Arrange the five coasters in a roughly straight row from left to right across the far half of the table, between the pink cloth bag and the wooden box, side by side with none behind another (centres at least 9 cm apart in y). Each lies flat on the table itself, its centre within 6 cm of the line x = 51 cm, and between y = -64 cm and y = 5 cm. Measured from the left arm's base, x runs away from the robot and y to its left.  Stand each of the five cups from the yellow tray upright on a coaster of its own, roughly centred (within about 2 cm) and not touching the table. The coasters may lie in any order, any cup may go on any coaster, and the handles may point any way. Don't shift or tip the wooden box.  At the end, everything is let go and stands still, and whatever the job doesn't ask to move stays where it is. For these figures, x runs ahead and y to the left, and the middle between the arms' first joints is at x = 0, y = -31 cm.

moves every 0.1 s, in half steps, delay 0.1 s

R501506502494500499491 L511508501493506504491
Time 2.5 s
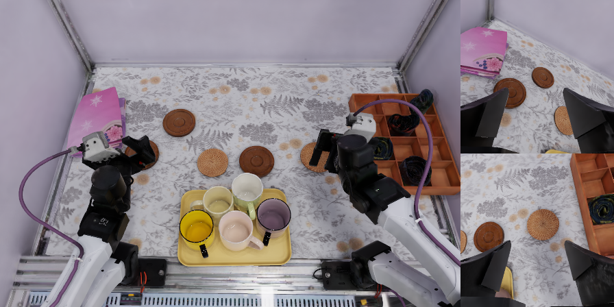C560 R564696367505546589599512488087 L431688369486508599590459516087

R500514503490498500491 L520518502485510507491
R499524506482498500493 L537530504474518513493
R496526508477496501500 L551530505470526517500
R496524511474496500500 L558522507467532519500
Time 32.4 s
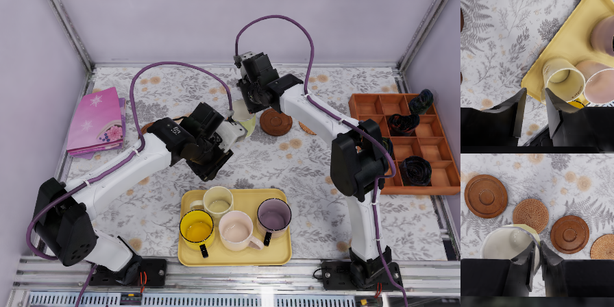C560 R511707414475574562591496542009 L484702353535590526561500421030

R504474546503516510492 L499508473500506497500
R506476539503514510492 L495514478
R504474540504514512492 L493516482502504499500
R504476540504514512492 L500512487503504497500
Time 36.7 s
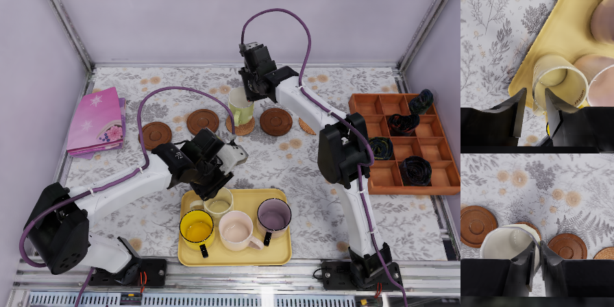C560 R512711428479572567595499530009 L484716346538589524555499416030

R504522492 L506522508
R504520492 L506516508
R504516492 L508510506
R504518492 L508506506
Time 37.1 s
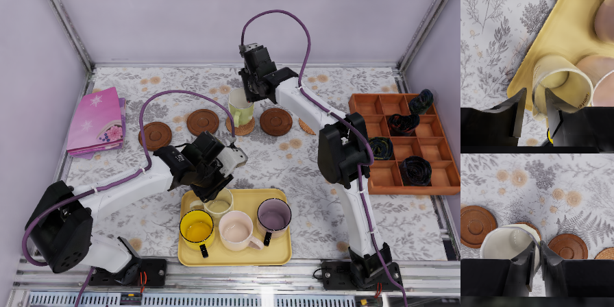C560 R512712428479571567595499530009 L484719346538590524555499416030

R505516491 L508504506
R505516491 L505506506
R506514492 L505506506
R503508495 L504504505
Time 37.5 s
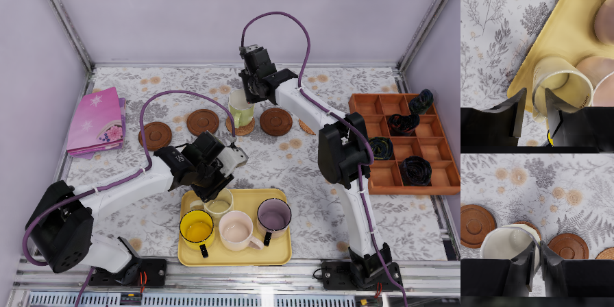C560 R512713427480572567595499530009 L485719347538589524555499416030

R503508495 L503502503
R502508496
R502506496
R502506496
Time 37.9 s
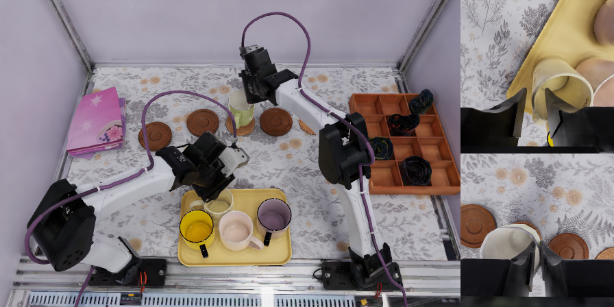C560 R512713427479571567595499530009 L485719347538589524555499416030

R502506496
R502506496
R502506496
R502506496
R502506496
R503506497
R502506496497500500522 L500500500500500500470
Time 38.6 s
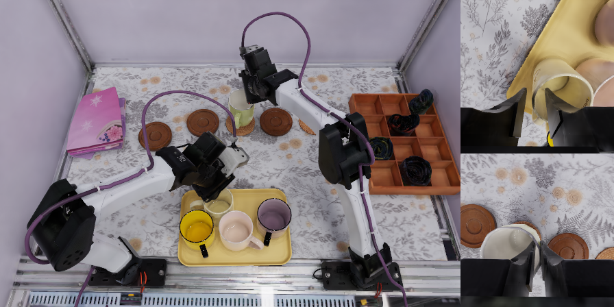C560 R512713427479572567595499530009 L485719347538589524555499417030

R502506496497500500522 L500500500500500500470
R502506496497500500519 L500500500500500500481
R502508496 L500500497499502498493
R502510496 L500500497499502498493
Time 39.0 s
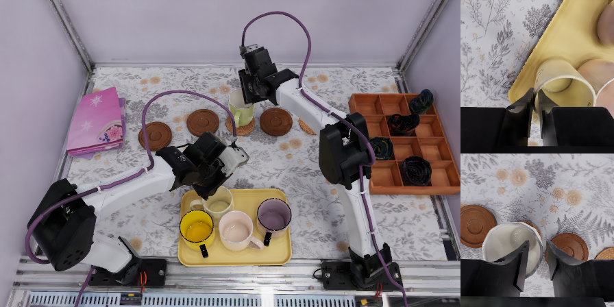C560 R512712427479571567595499530029 L485719348537589526556501417007

R502512496 L500500497499502498493
R502512496
R502510496 L500470497
R502510496 L502442496
R502510496 L499420506499498498493
R500510497 L501400520
R502486496 L494414549503486495493
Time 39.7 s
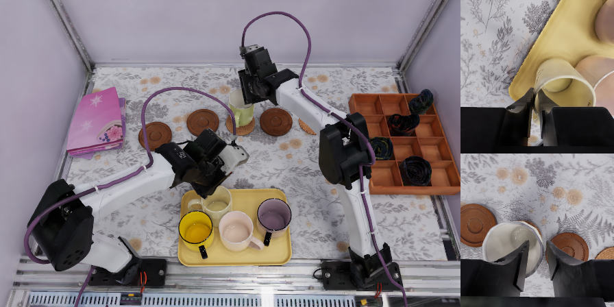C560 R512713427479572567595500530029 L484715347535590524556500417007

R502462496 L483440574503478495493
R502450496 L480466570503476497493
R498420501 L479482576502476499493
R500406503 L482480582503474497493
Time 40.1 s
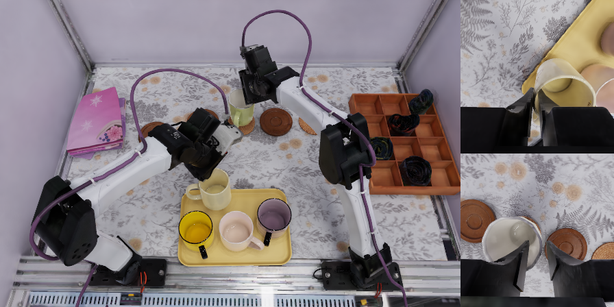C560 R513711425480574565595499530029 L482709356533590527565499424007

R502400499 L483472599506470495493
R502422499 L490468586508474494493
R501446489 L490468586509474495493
R501470479495498497500 L490470588509474495493
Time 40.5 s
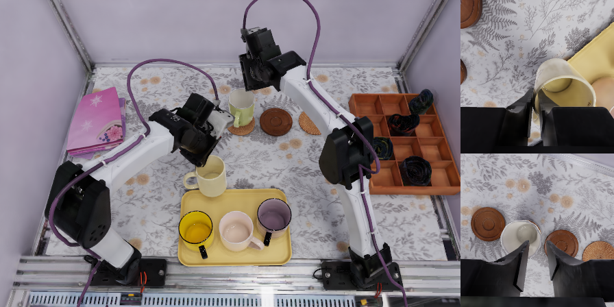C560 R512696426478571568595500530029 L478711367528591529574499432007

R501476473493496495500 L483470606512468496493
R500472484 L482470589510472497493
R492476471502488499500 L482470589512472498493
R486484455502480499500 L485468592512472496493
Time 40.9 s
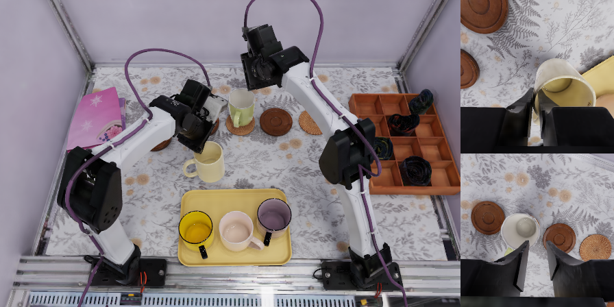C560 R514694423480574564595499530029 L475711378524592532582499442007

R481488436502472499500 L481468606512466496493
R473474455508474501500 L480470589510470497493
R463472455514470504500 L477472589510470500493
R461482449514468504500 L477470589510470500493
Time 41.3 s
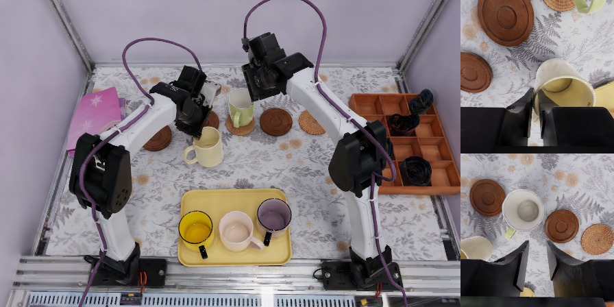C560 R515695413477577559592499538029 L472712390520591536588499453007

R464500431508464501500 L474468601510466500493
R464492449510470502500 L474470585512470498493
R461486452511468504500 L470470584510468500493
R461490449511466504500 L469472582508468501493
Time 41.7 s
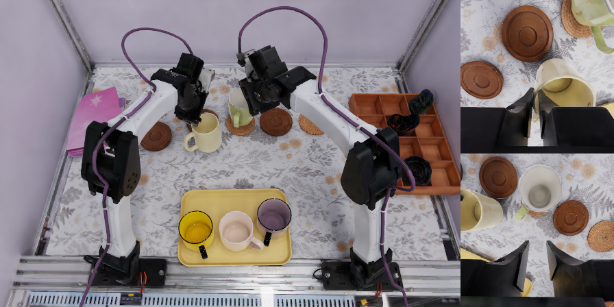C560 R513696402470578555587499550029 L469712402515591539594499465007

R464500431507462502500 L473468600510466500493
R466494448508468504500 L474470583510470500493
R461492446508466504500 L470470568508472501493
R463496442508466504500 L471470557506474501493
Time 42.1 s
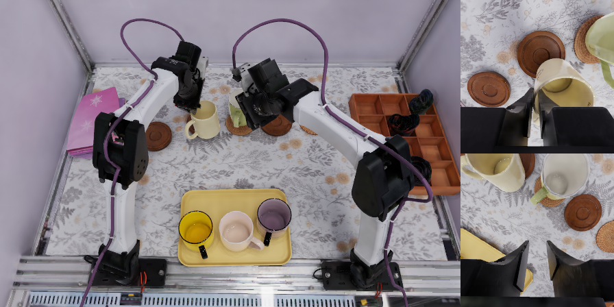C560 R511698391463579549579499561029 L467713413510591541597499477007

R465506425507462502500 L475466564506474501493
R462506415506458501500 L479468553508480501493
R459502415507458502500 L480470532507484502493
R460502419508458504500 L482470510507490502493
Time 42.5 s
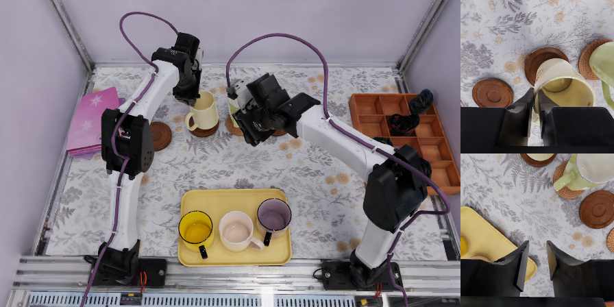C560 R509700379457580542569499572029 L465713421507591542599499486007

R463508417505458503500 L488466507507492502493
R463510417504458502500 L490464513510494500493
R463508417504458502500 L491464515510494500493
R461510414504458502500 L491464515510496500493
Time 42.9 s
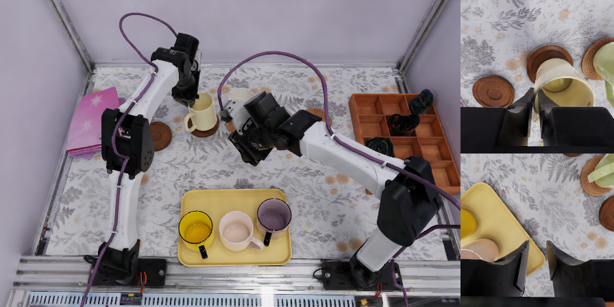C560 R506702365451580533555499583029 L464713420505591540599500488007

R464512411503458503500 L493468513510496500493
R465512413503458503500 L495476509507498499493
R466512414503460503500 L497486503
R467512421503462503500 L501486502
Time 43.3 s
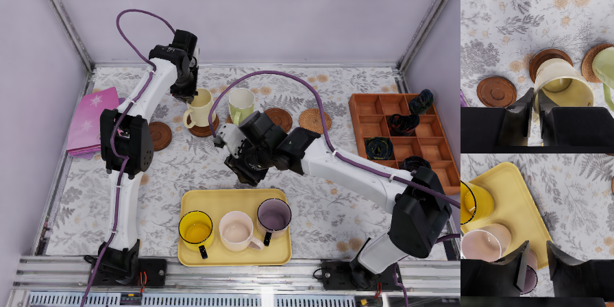C560 R503704350446581523539500592029 L463711422504590543599500490007

R469510430503466503500 L503488500
R472510443503470503500 L503488500
R476506461503478503500 L503488500
R476504468503480503500 L503488500
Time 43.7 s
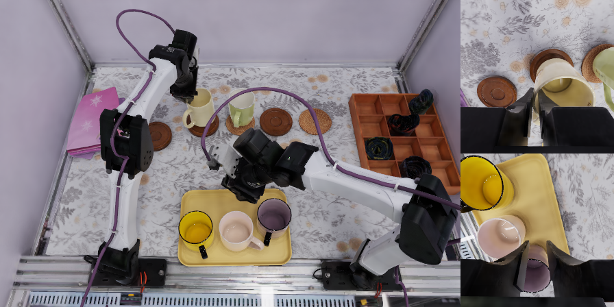C560 R501706340444582515526500597029 L463711422504590543599500490007

R479504471501482504500 L503488500
R480504472501482504500 L501490502
R483504473501484504500 L501492502
R480504475503484503500
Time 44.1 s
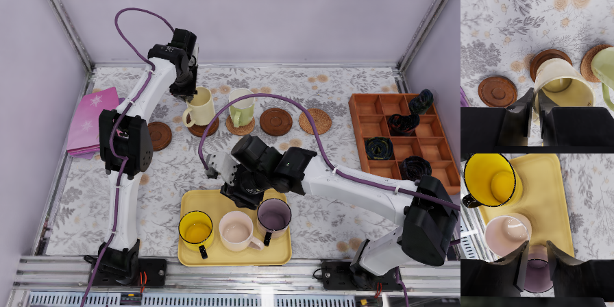C560 R500707336444582511521501598029 L463709422505590544599500490007

R480504475503484503500 L501504502
R480504475503484503500 L501504502
R482504478501486504500 L501504502
R483502485501488504500 L501504502
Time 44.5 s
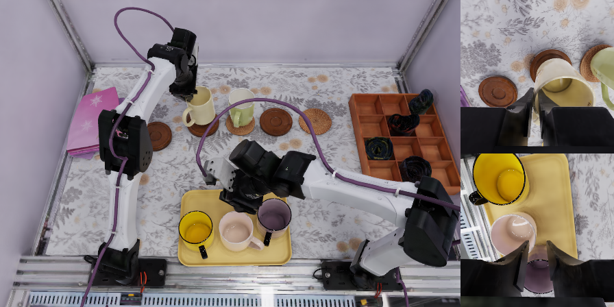C560 R500707332444582509517501599029 L463709422505589544599500490007

R484500490501490504500 L501504502
R482500494503492503500 L501504502
R482500494503492503500 L501504502
R483500495503492503500 L500504500
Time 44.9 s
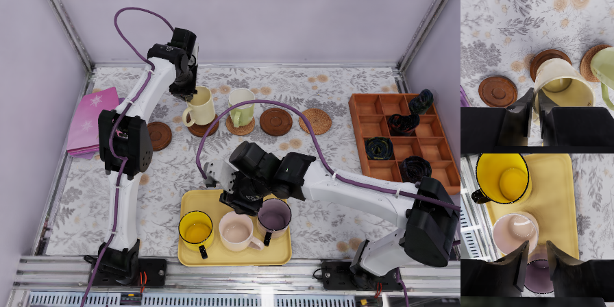C560 R500707332444582508516501599029 L463709422505589544599500490007

R483500495503492503500 L500504500
R485500497503494503500 L500504500
R489500499501494504500 L500504500
R491502502 L500504500
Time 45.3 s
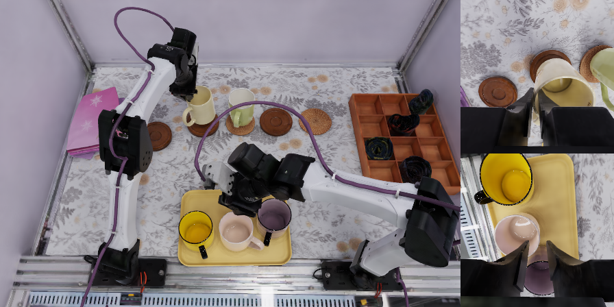C560 R498707331442581507513500599029 L463709422505589545599500490007

R496504501 L499504498
R498506501 L499504498
R501506502 L500504497
R504508502 L499504498
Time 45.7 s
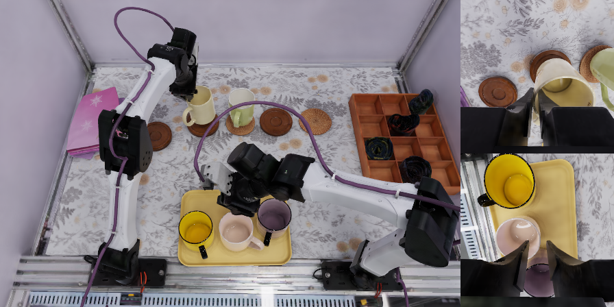C560 R497706331441580507511500599029 L463709422505589545599500490007

R504506502 L499504498
R504504502 L499504498
R504504502 L499504498
R503504500 L500504500
L499504498
L499504498
L500504500
L499504498
R501518502 L499524498
R503532503 L499542498
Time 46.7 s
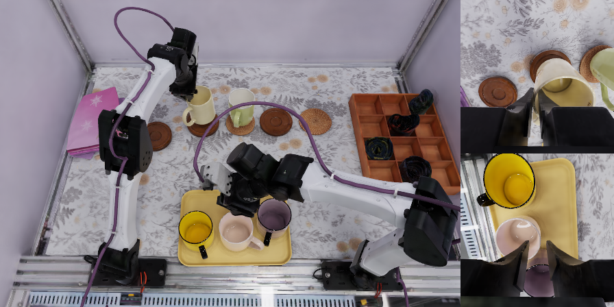C560 R497707331441581506511500599029 L463709422505589545599500490007

R500546503 L499546498
R495544504 L498528501
R492534506 L503504510507500499493
R488522507504500505500 L503496513509500498493
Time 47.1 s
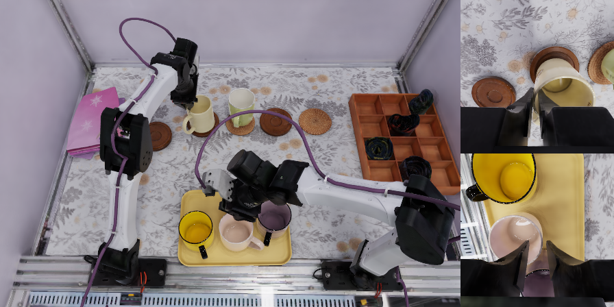C560 R499715330444583505511502599029 L462717421504591541599501490007

R488508507505500506500 L502492509507500499493
R488506507504500505500 L501494504
R491508508 L501494502
R492512506 L501494502
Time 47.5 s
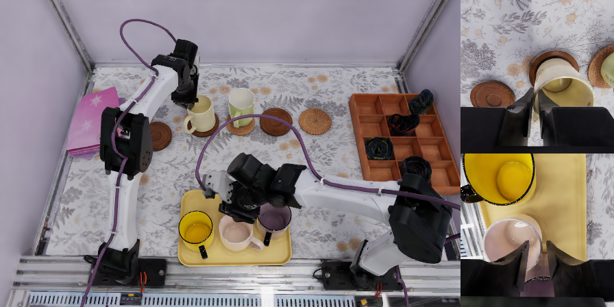C560 R498718330443582505511501599029 L463718422504590543599500490007

R494516505 L501496502
R495516504 L502498499
R495510507
R495504507
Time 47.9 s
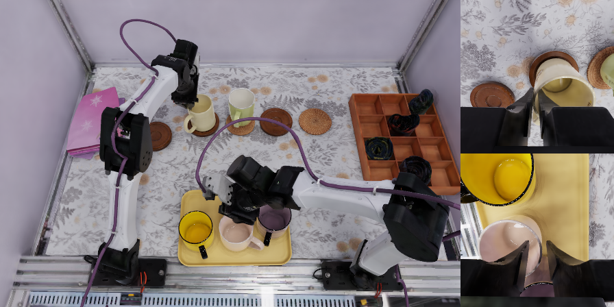C560 R498721330443582505511501599029 L463718422505590544599500490007

R494498505
R494496505
R495496504
R497496505
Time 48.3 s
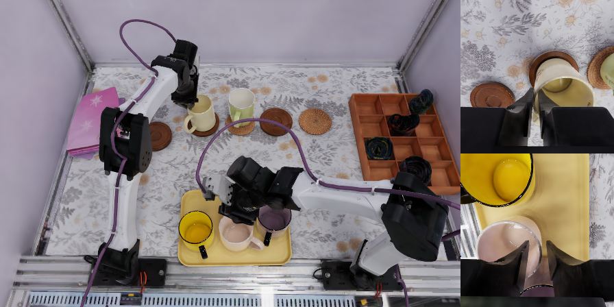C560 R498721330443582505511501599029 L463718422505589544599500490007

R497498503
R498498504
hold
hold
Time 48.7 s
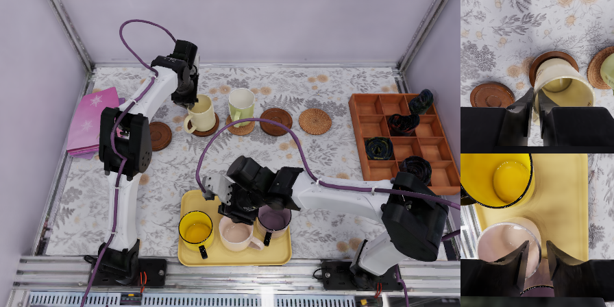C560 R498721331442581506511501599029 L463718422505589545599500490007

hold
R500500500501500502471 L497500500500498500523
R500500500501500502471 L497500500500498500523
R501500502500500500481 L497500500500500500520
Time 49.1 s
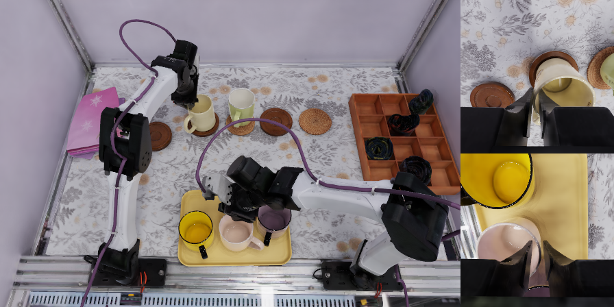C560 R497721331442581506511501599013 L463718422505589545599500490018

R501498502500502500494 L499506496
R500498500500500500494 L499512496
R500498500500500500494 L498516494
L499512496
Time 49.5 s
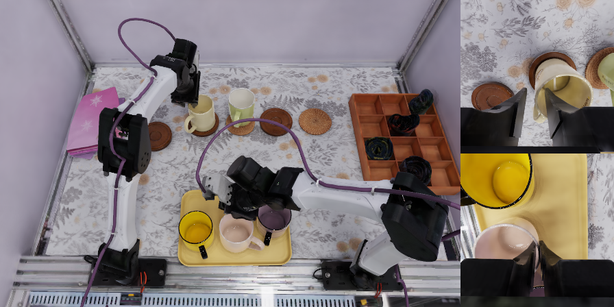C560 R497721331442581506511501599006 L463717423505589546599500490029

R500468500 L499496496
R502438499 L498480494
R501394502 L498454494
R495348507 L499426496
R493336529505506509494 L500414497
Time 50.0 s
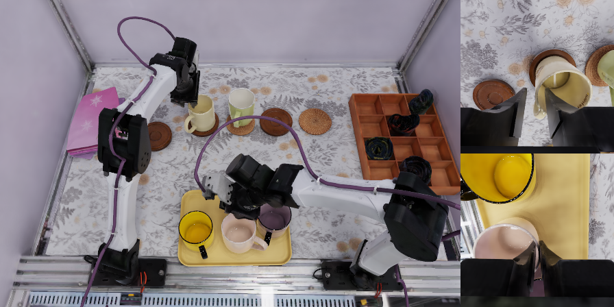C560 R499717330445584504511502599006 L463713422505589546599500490029

R504348549505512509494 L498422491
R522402568501520504494 L489456480490500503500
R530446578497526500494 L484486474485500504500
R527474581497528500494 L480516472481500505500
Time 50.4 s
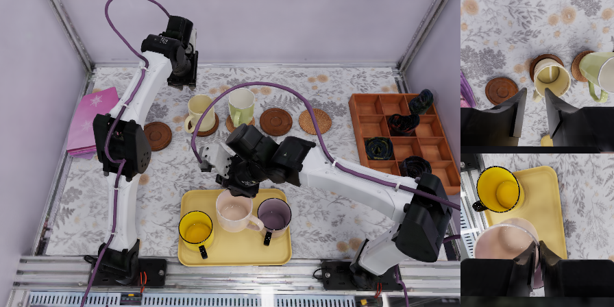C560 R498698339442581511518499598006 L464697423507586551599498490029

R521490583497528500494 L473528470481502505500
R515488588500528503494 L470526476485504504500
R512482594502528506494 L467528475485504504500
R504474574504522507494 L475520476488506502500
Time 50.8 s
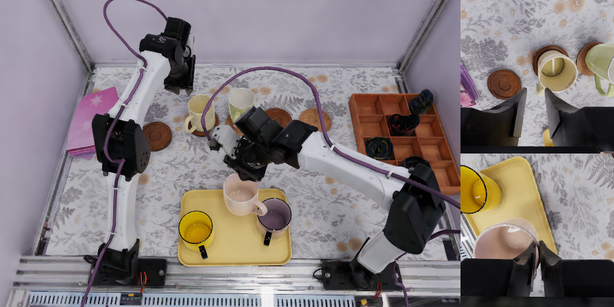C560 R503701351448584516531501595006 L461700420504589545600500490029

R505474576505520509494 L475510476494508499500
R508474579506520511494 L472508472496508498500
R513474592506522511494 L468512470497510497500
R509472581507518512494 L476504486500508497500
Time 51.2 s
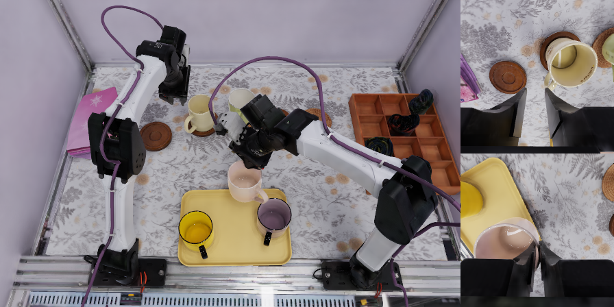C560 R507703361451585521541501591006 L456705415502592539599502490029

R509470583507522512494 L477510488500510497500
R509470583510524512494 L476516486499510496500
R516470595510530512494 L470526473496512495500
R525474603512534511494 L464526472496510495500
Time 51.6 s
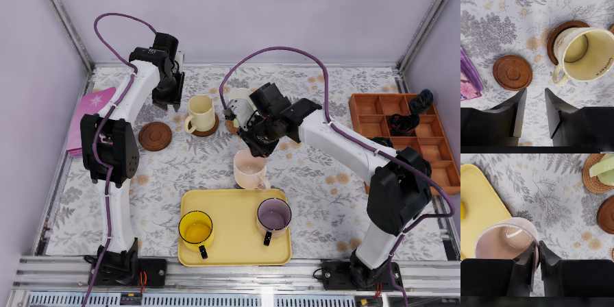C560 R512705371454585525550501587006 L451708411502593536599503488029

R530476607510538510494 L465522477499512496500
R530474607512538511494 L468522480499512496500
R515470585512528511494 L481514487501512494500
R518468586512528511494 L481516487499512496500
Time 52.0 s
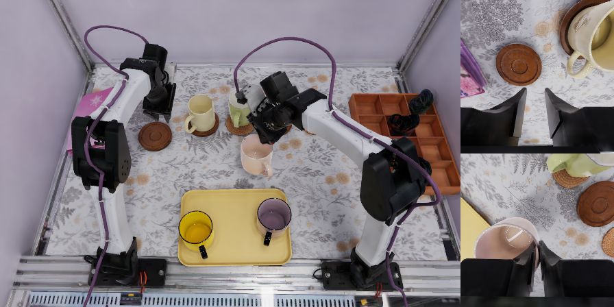C560 R519708384459585533564501577006 L444713405502594533599503486029

R522468588513528510494 L479518484499512496500
R530470600513532510494 L473524476496512495500
R525470585512528508494 L476518481496510495500
R529470587512528508494 L475518482498510494500
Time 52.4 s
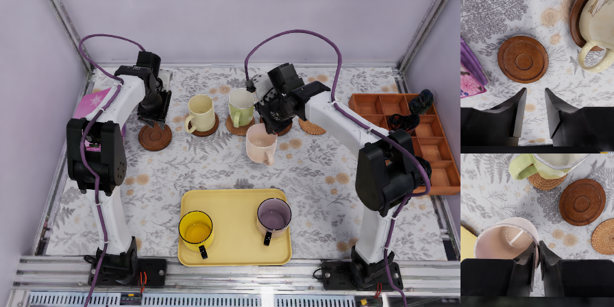C560 R524710394463585538573500569006 L440717401503595530599503483029

R528470588512528508494 L476520481498510494500
R534470599513530510494 L473526473496512495500
R530470584512526508494 L479520481496510495500
R534472583512528508494 L483520485497510497500
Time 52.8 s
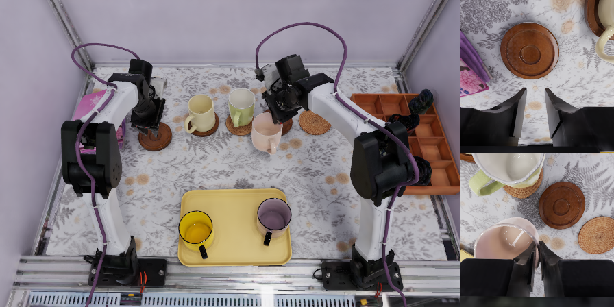C560 R530712404468585543580500560006 L435721397503596527598502481029

R531470583512526508494 L488522489498510494500
R528466585512526508494 L489524486496510495500
R529468580513526507494 L488522489496510495500
R524468558509520505494 L492514494498508494500
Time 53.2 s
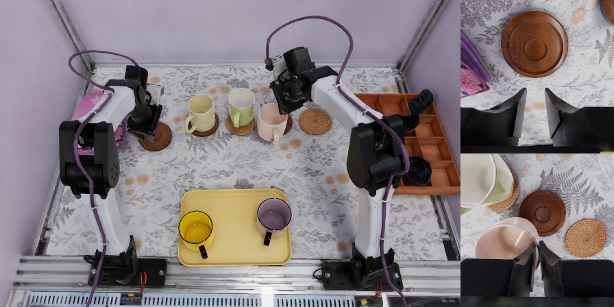C560 R536713414473584547586500551006 L432725395503597525598502479029

R518468545509518505494 L499514496499508493500
R511464542509516505494 L502514496498506494500
R511464542509514505494 L503516497498506494500
R513466541509514505494 L503514497498506494500
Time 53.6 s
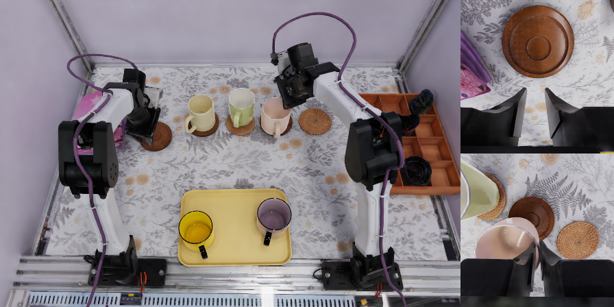C560 R539714419476584549589499545006 L430726394503597525597502478029

R515468537508514506494 L503516497498506494500
R514468533507512505494 L503518495495506494500
R512466534507512505494 L503518495495506494500
R509464534509512505494 L502518496495504494500
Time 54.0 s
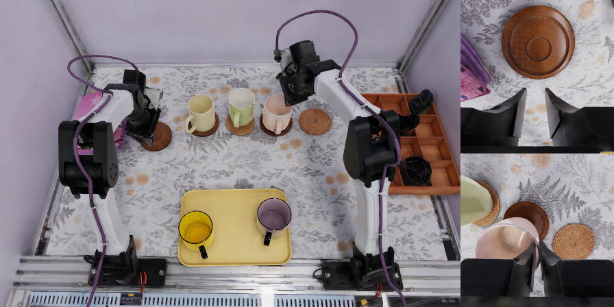C560 R541715422478584550591499542006 L430727394503597525597503477029

R507464528509510505494 L503520495495504494500
R505464522509510505494 L503518495495504494500
R502464522509508505494 L505518493495504494500
R502464522509506505494 L505516493495504494500
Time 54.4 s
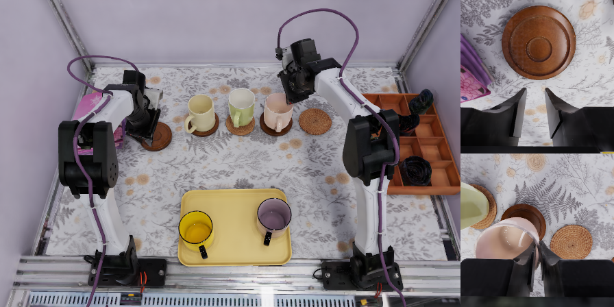C560 R542715423479584551592499540006 L430728394503597525597503476029

R501464520509506505494 L503516495495504494500
R501464520509506505494 L503514495495504494500
R500466518507506505494 L503512495495502497500
R500474513505504503494 L505512496
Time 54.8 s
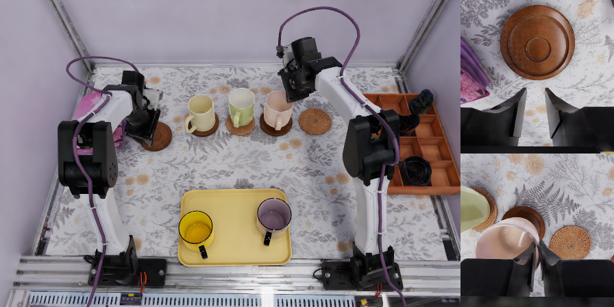C560 R542713425479583552592499538006 L430728394506597525597501475029

R501486507 L502512496
L502510496
R501506494
R500506497
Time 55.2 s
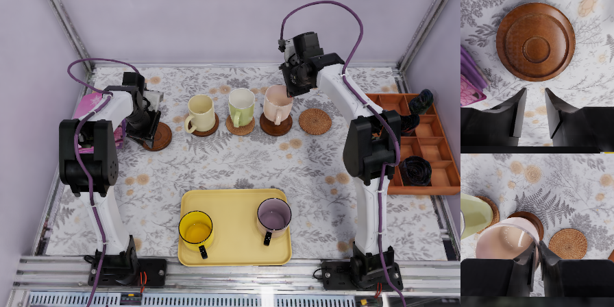C560 R542710426478581555593500537006 L430730394506597523597500475029

R500506497
R500506497
R500506497
R499504498
R500506497
R500504497
R500504497
R502518499 L500500500500500500540
R502534499 L500504503500500500540
R502544499 L500506503500500500538
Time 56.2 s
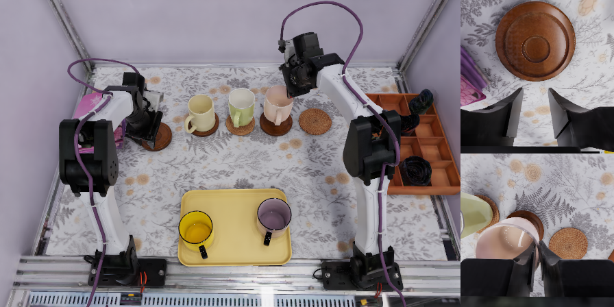C560 R542711426479582554593500537006 L430730393506597523597499475054

R501542504 L503508503500500500510
R499528511507500502494 L501522502500500500507
R498516517510500502494 L500534500
R498512517510500502494 L499542498
